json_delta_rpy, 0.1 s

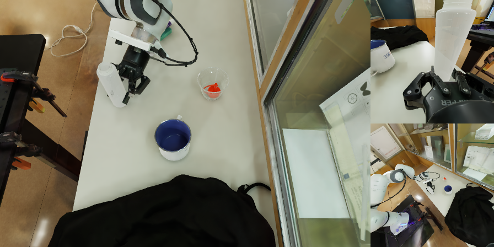R 455 42 34, -46 -81 -36, -87 50 -2, 52. Camera 643 -399 697, 2 45 -89, 100 -6 -1

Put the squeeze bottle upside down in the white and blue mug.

{"arm": {"position": {"x": 3.4, "y": -3.4, "z": 21.5}, "rotation": {"roll": -6.0, "pitch": -8.2, "yaw": -0.6}, "grip": 0.14}}
